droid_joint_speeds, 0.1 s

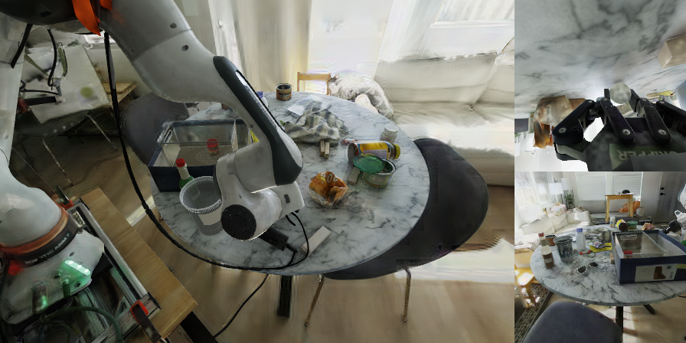R joints -12 36 -28 -126 111 122 -137, 529 -280 25, 76 25 -60, -19 97 17, 33. Camera 125 -572 576, 52 52 -68, 67 -74 -6

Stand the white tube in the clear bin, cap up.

[0.19, -0.65, -0.16, -0.21, -0.47, 0.31, 0.42, 0.99]
